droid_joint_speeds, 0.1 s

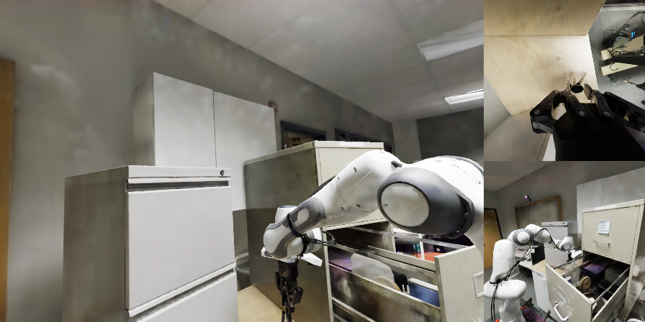R joints 26 14 -42 -113 11 131 -91, 609 -150 194, 13 -5 -99, -93 34 -13, 35. Camera 70 536 620, 73 -68 10, -68 -73 -5

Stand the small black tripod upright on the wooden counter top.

[0.00, -0.01, 0.00, 0.00, 0.00, -0.02, 0.00, 0.25]
